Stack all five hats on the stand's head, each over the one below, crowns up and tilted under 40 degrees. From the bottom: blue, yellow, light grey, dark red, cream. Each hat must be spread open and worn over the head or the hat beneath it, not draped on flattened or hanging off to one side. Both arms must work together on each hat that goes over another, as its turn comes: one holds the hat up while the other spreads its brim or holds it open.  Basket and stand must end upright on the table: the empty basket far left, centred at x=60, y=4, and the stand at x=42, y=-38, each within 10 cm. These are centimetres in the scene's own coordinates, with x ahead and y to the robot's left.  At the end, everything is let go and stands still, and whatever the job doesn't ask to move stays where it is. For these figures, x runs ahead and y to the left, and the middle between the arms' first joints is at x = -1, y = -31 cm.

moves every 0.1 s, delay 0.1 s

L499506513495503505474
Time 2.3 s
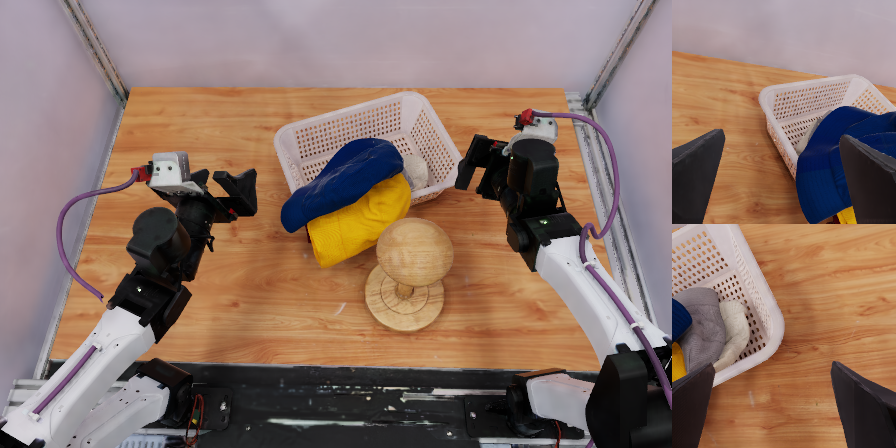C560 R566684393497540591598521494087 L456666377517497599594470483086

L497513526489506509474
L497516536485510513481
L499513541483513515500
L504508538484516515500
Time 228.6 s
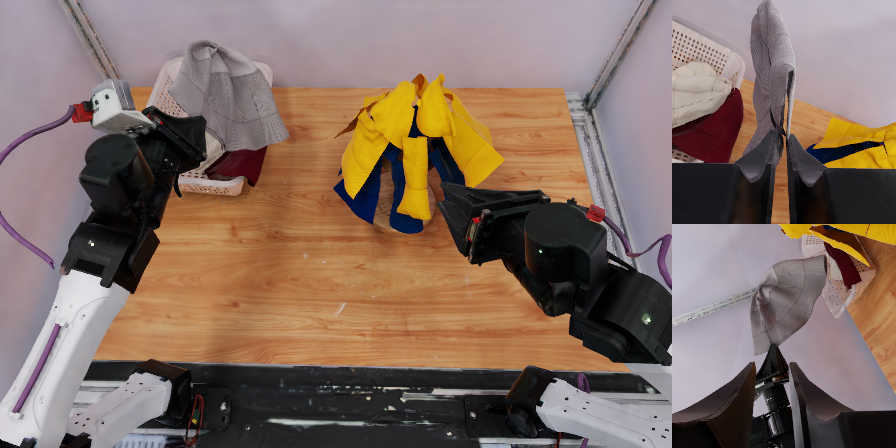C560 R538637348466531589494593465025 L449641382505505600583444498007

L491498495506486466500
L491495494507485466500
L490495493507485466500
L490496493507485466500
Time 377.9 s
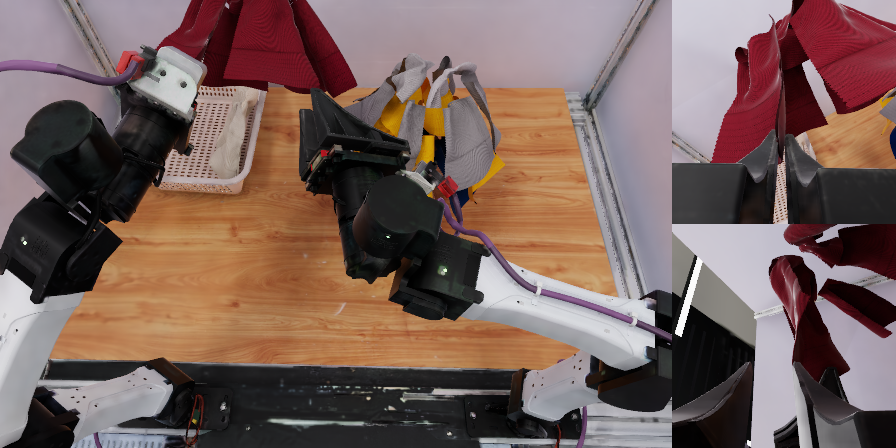C560 R496604357483491598456590501031 L459605368534493594586544472005

R494503501
R497501500
hold
R501498500
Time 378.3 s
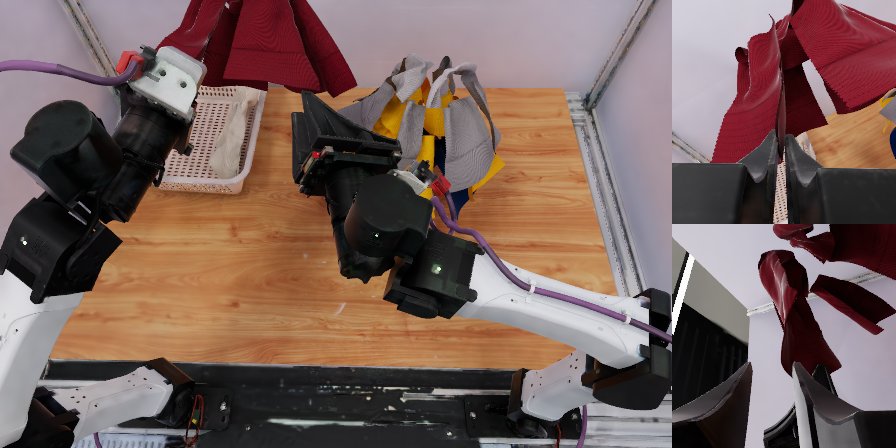C560 R494605357482492598458591499031 L459605368534493594586544472005

R502498500
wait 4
R495500506500500503500
R489500512499500507500
R486500518499499508500
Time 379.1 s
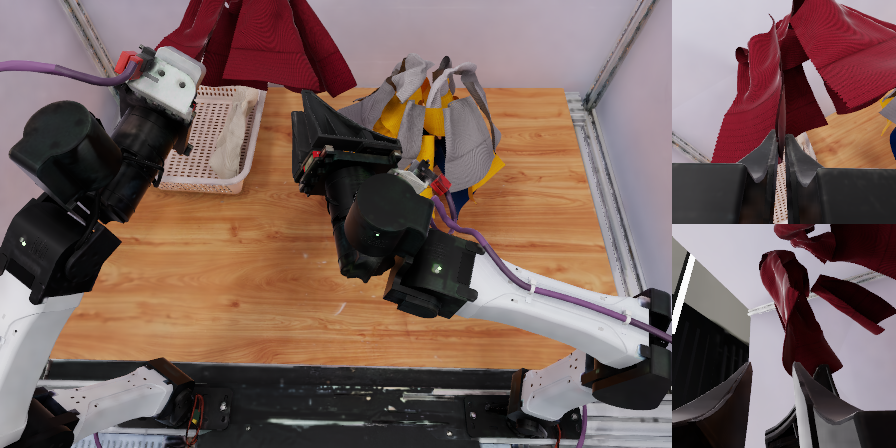C560 R493605357482492598457590499031 L458605368534492594586544473005

R486500522499499508500
R492500517499499506500
R496497514499499504500
R498497512
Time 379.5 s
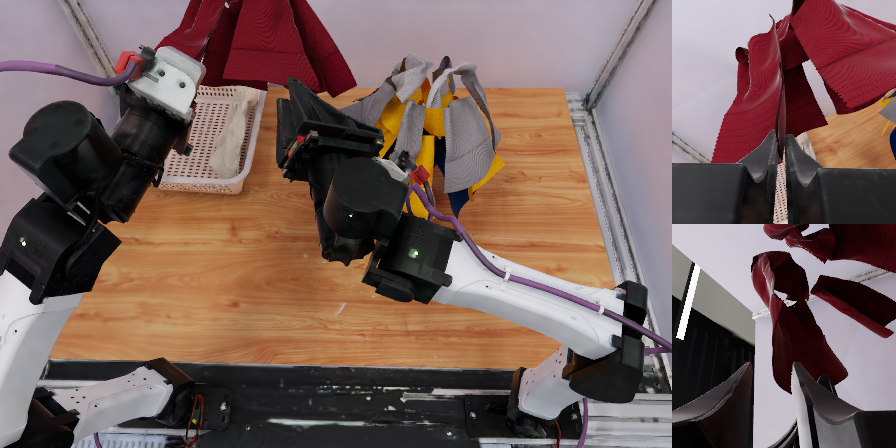C560 R489605363482492598452588498031 L458605368534492594586544473005

R498498514
R498501512
R497504511
R497503510
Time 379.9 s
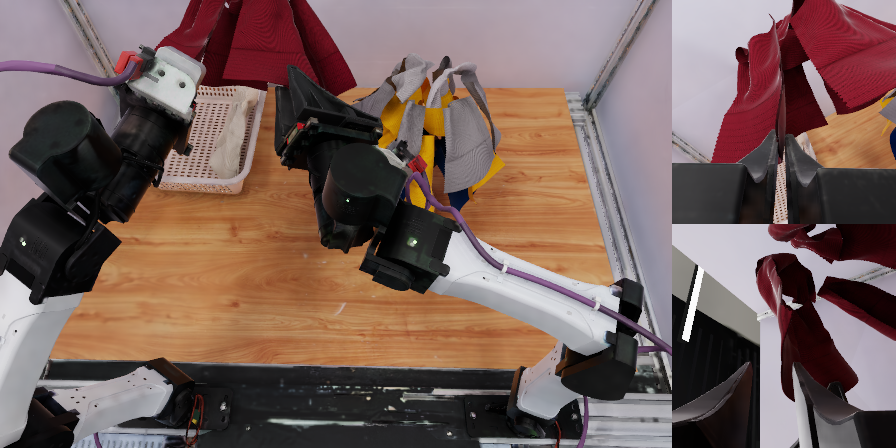C560 R489604366481492598450587498031 L458605368534492594586544473005

R498501512
R498500513
R499501511
R499502507
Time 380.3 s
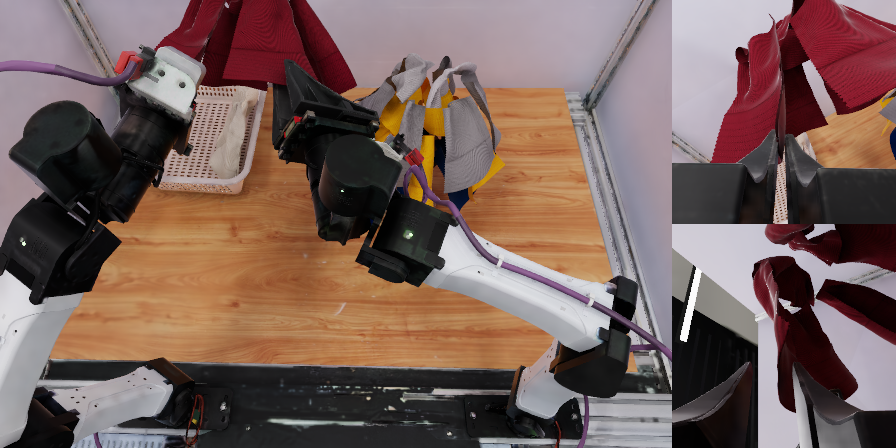C560 R488603368481492598450587498031 L458605368534492594586544473005

R500503505
R501502504
R501501504
R501501504
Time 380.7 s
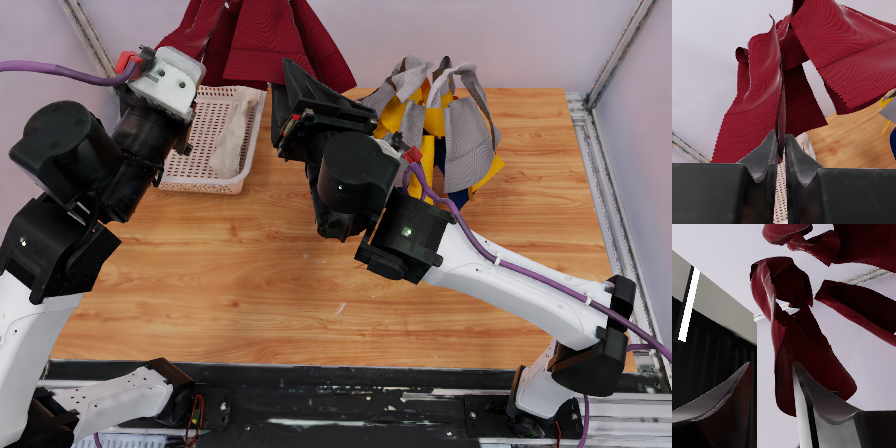C560 R488604369481492598450587497031 L458605368534492594586544473005

R501501503
R500501502
hold
hold
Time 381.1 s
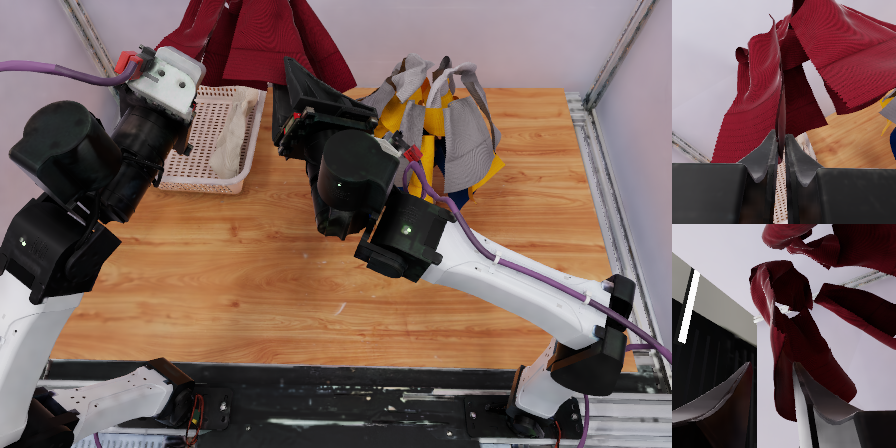C560 R488604370481492598450587497031 L458605368534492594586544473005

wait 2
R500500502
R499501504
R499501504500501500469
R499501502500500500469
R499500500500500501480
R502497500
